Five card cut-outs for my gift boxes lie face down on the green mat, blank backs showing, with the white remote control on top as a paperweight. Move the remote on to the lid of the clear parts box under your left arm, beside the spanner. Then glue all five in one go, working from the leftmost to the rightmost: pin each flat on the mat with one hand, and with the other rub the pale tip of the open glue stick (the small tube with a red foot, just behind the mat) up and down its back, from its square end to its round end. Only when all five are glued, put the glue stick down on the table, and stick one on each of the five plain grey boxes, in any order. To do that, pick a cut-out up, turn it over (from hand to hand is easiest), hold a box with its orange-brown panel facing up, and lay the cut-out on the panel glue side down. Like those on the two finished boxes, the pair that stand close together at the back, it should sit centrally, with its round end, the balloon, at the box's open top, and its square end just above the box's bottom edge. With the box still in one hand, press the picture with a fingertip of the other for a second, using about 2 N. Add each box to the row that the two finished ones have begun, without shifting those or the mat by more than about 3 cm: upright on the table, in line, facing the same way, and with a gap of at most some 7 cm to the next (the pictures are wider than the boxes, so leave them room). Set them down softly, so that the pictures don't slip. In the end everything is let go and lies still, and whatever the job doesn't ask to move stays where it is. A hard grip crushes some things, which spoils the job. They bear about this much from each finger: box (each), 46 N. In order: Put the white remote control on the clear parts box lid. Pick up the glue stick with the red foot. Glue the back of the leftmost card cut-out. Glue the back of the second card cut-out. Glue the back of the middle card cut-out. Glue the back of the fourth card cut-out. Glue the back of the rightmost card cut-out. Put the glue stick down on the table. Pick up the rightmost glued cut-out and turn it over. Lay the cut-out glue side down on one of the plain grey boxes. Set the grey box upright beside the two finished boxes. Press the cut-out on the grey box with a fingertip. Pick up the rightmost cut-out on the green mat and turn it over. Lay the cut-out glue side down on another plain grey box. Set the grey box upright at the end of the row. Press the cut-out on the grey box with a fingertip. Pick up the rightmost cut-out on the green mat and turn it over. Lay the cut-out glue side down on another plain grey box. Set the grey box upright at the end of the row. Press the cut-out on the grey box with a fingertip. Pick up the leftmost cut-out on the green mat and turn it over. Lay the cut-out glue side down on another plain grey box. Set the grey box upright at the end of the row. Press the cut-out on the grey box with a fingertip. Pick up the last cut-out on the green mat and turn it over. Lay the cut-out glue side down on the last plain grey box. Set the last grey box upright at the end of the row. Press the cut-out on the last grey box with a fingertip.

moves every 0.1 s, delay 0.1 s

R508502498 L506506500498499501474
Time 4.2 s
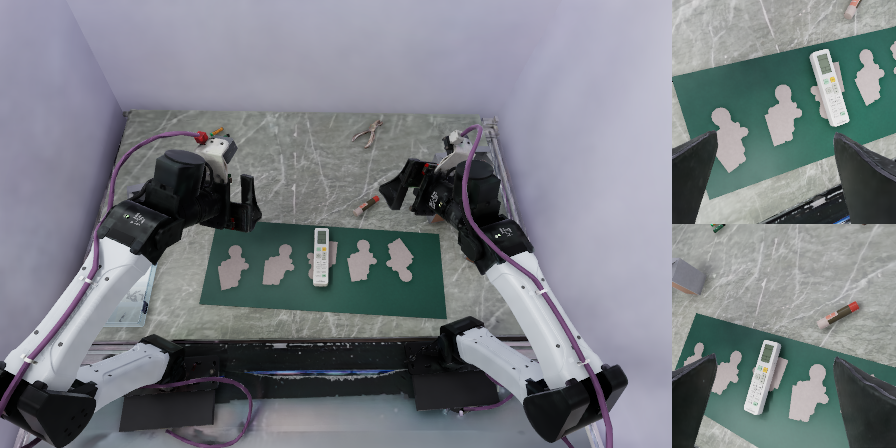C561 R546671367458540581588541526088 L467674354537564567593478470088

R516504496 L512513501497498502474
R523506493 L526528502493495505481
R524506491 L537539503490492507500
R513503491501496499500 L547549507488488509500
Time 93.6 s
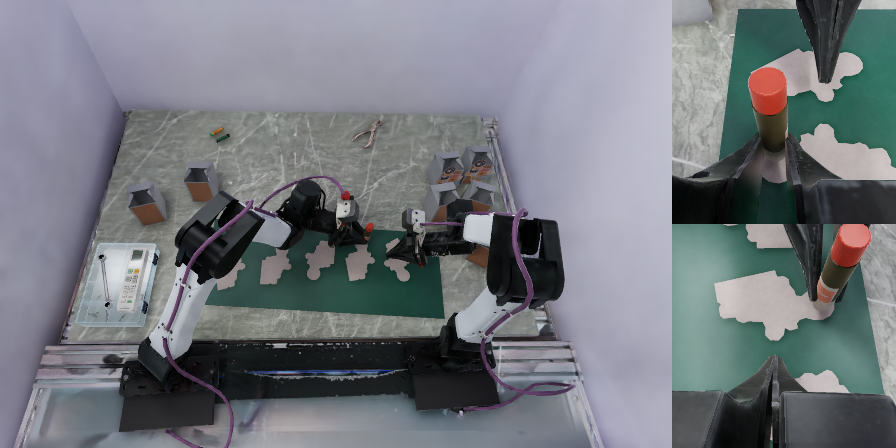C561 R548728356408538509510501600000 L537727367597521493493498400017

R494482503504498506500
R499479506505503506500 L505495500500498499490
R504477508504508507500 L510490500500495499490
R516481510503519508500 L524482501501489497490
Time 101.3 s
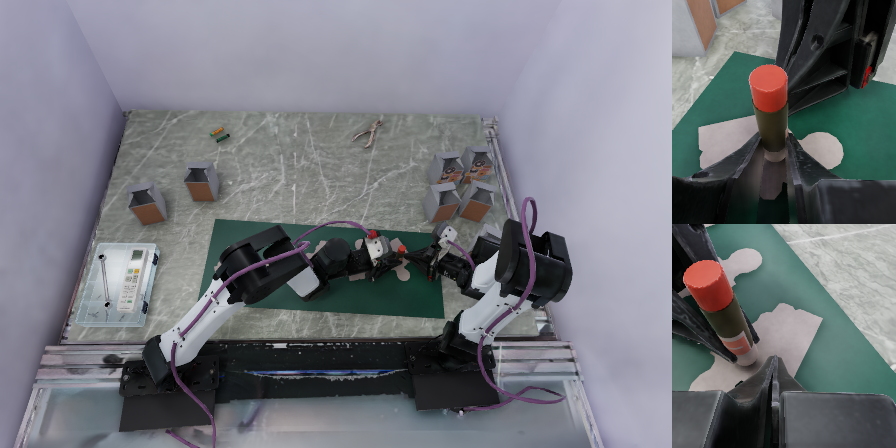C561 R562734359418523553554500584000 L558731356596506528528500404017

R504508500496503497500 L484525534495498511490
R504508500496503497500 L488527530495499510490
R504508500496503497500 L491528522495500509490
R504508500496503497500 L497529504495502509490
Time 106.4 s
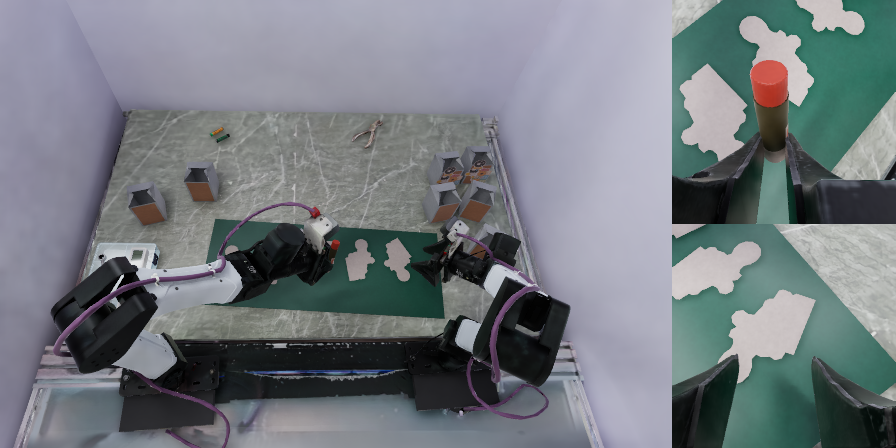C561 R567725355427538557562504578066 L510715344568557547567479429017

R493501512464536489509 L398529471467483526490
R497502512462541488500 L400526469466484525490
R501499514464543486500 L404521468467485523490
R502499512465544484500 L408514469468487522490
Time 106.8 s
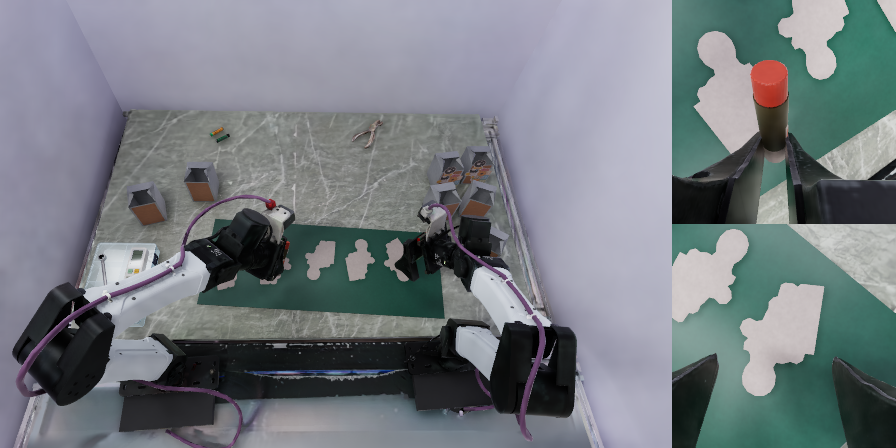C561 R561726356447566554580516558086 L481720343543580542585480452017

R502501509465544483500 L411511468469489520490
R500500507465542482500 L412510466469490520490
R500502505468540483500 L415512465469490519490
R499503502471536484500 L416514464468490518490
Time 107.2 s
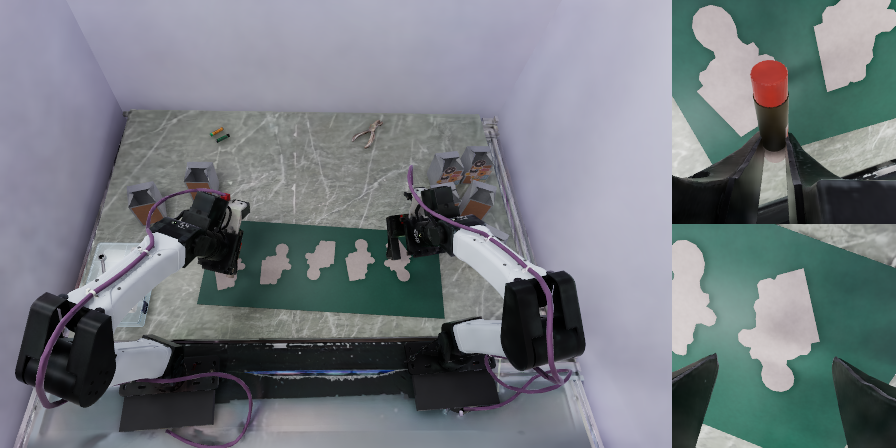C561 R559727358474588540595516526086 L457722342522593530595486472017

R499506498477530487500 L426517466471492517490
R499507496482524489500 L436518469474494514490
R499506497489516493500 L457521473480498511490
R498504499495510496500 L471523477485501507490
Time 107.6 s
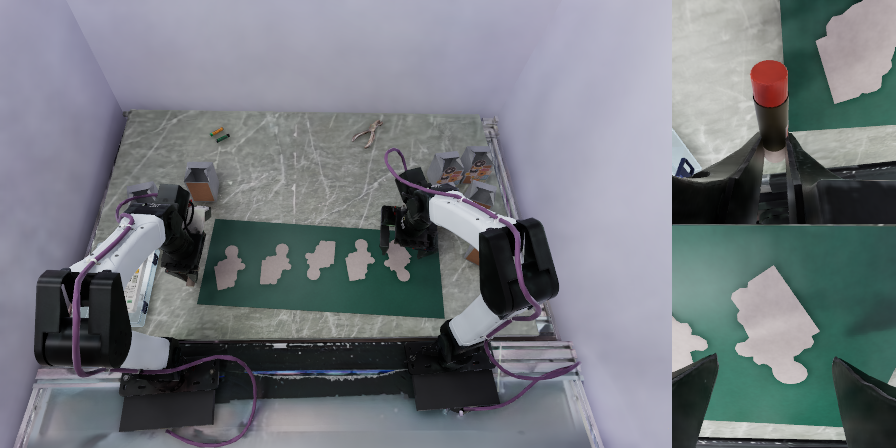C561 R559732358499599516600502492086 L432728338504600507600497491017

R497499502499506498500 L485522481489503504490
R496495505502503499500 L491524483492503502490
R495494505 L495521482492502501490
R495494505 L496516482493501501490
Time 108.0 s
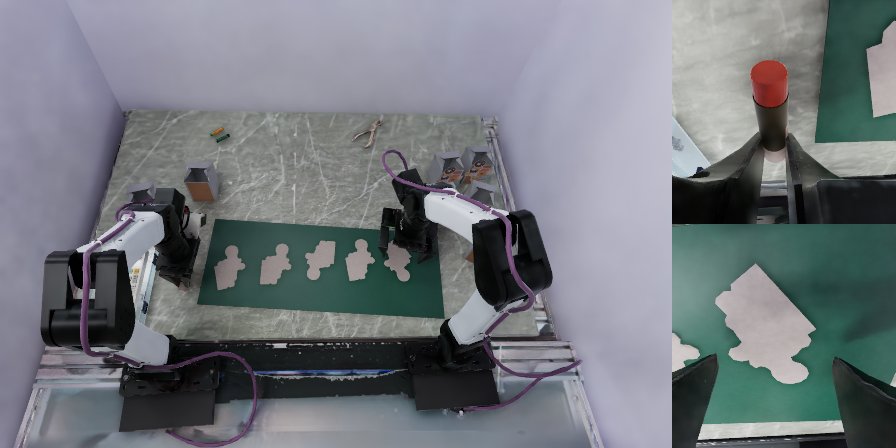C561 R559733357502599512599499486086 L428734337500600502600500490017

R495494505 L497510483493501501490
R495494505 L497506482493501501490
R496494505 L498505481492501500490
R497495505 L498505479492501500490
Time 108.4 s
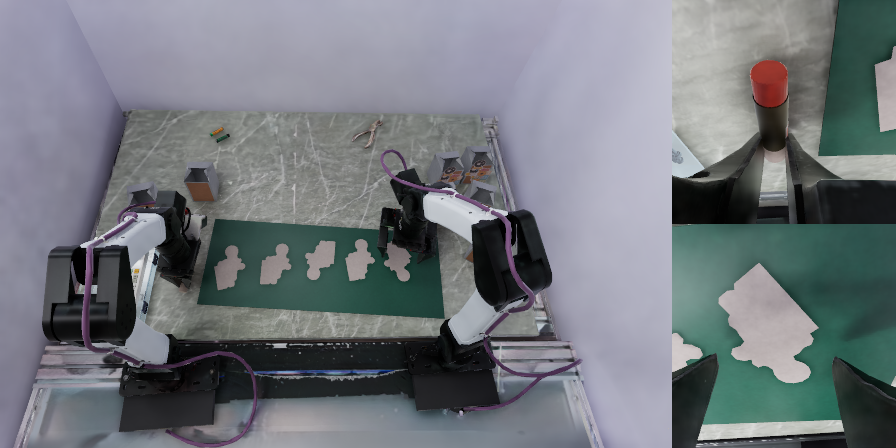C561 R559733357503599512599499485086 L427736338499600503600501490017

R499497503 L498505479492501500490
L498505479492501500490
L498504480492501500490
L499502486494501500490
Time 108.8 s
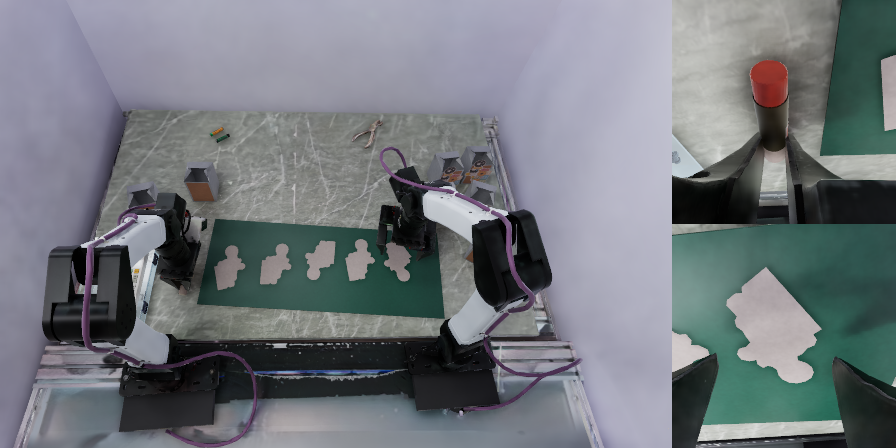C561 R558732358503599513599499485086 L427737336499600501599501490017

L500500490495501500490
L500500492497500500490
L500500495
L500500498
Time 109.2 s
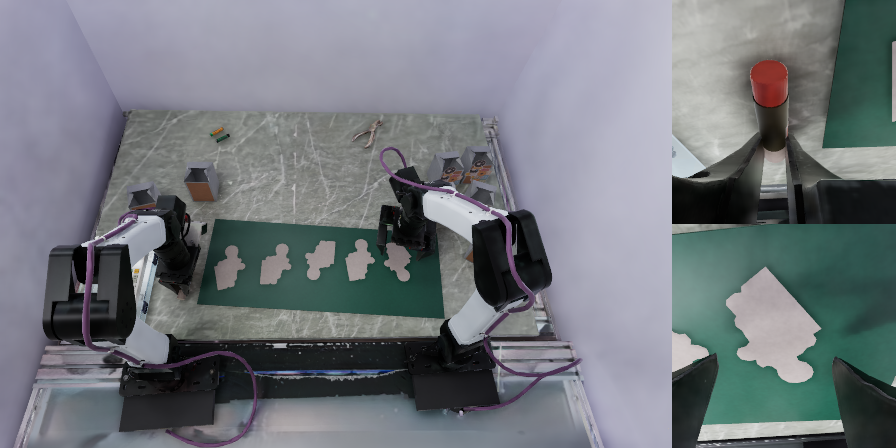C561 R558732358503599513599499485086 L427737333499600497599501489017

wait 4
R500503500
R500507500
R500511499
R500514499
R501517497
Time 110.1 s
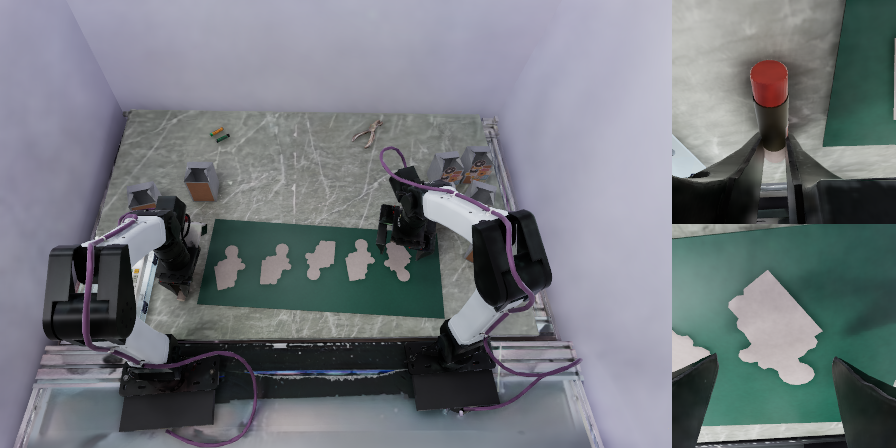C561 R558732359503599515599500485086 L427737333499600497599500489017

R501519494
R502519493
R502518492
R503517492497500499500
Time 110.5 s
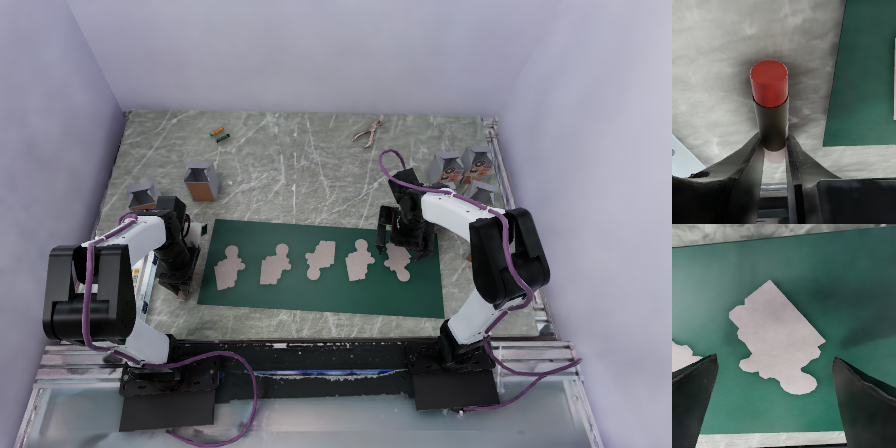C561 R558735359502599515599500485086 L427737333499600497599500489017

R503515492497500499500
R502513493497500499500
R502511493
R503510492
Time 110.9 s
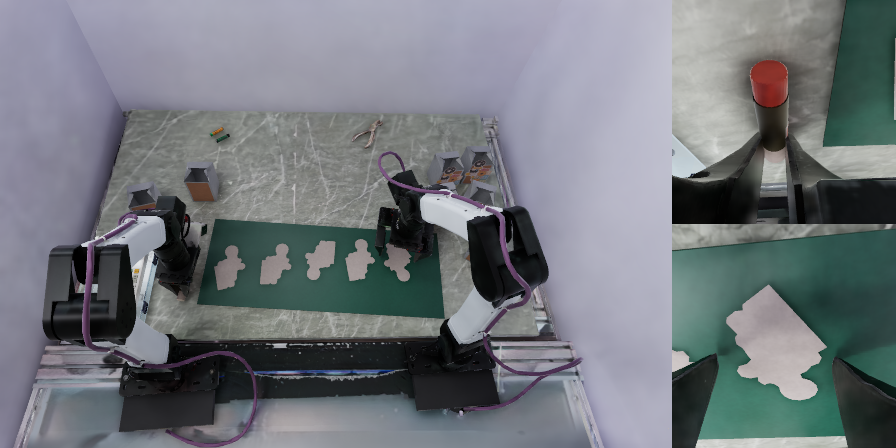C561 R558736359502599515599500485086 L427737333499600497599500489017

R503510492
R502510492
R502509493
R501505496
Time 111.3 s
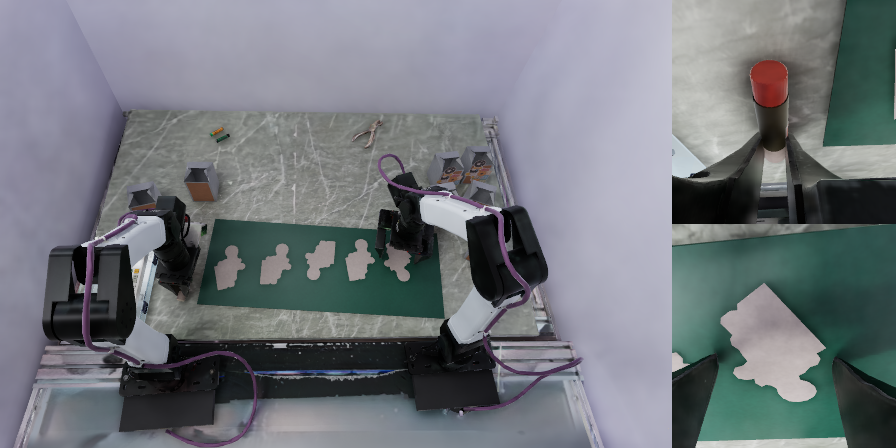C561 R558737358503599514599499485086 L427737333499600497599500489017

R501504497
R501504497
R501504497499500500475
R501504497499500500475
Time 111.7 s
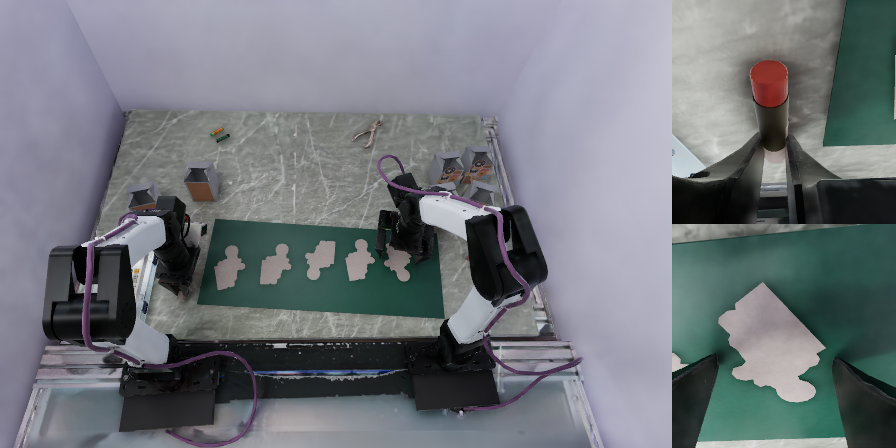C561 R558737358503599514599499485083 L427737333499600497599500489017

R501504497499500500480
R500504497499500500493
R500504497499500500493
R500504497499500500493
R500504497
R500504497
R500504497
R500504497
R500504497
R500504497
R500504497
R500504497
R500504497
R500504497
R499494503 L500500500500500500521
R497484509 L500500500500500500521
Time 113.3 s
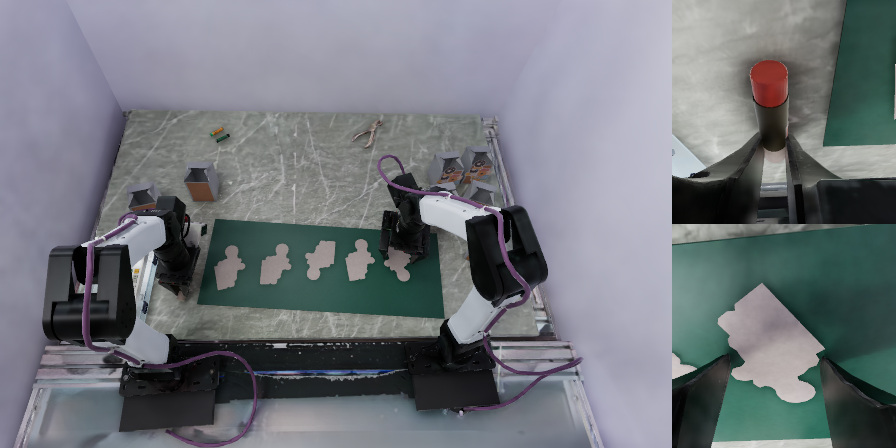C561 R558737358503599514599499485068 L427737333499600497599501489017

R498467504500500501490 L500500500500500500520
R499450499
R500454497 L500499502
R500463498 L500499502
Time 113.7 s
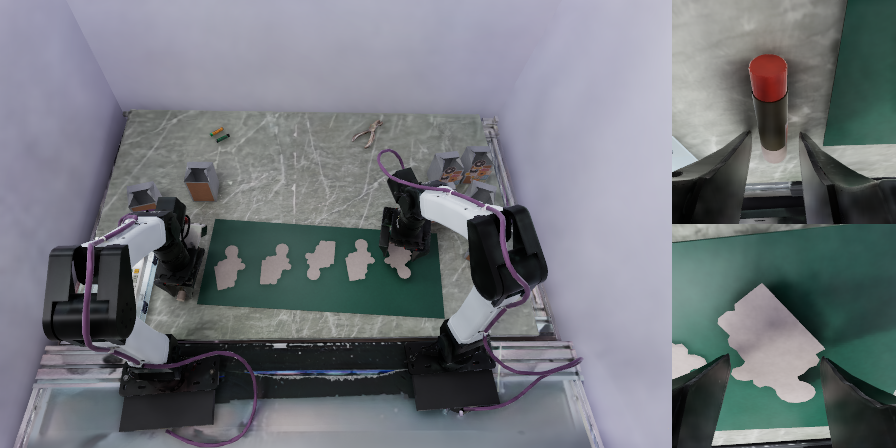C561 R558733358504599512599498485068 L427737332499600496599500489037

R495473501505498504490 L500494502
R490478503507495506490 L500490502
R479472509517490512490 L501479501500500500500
R469466513524485517490 L501469501499499500500
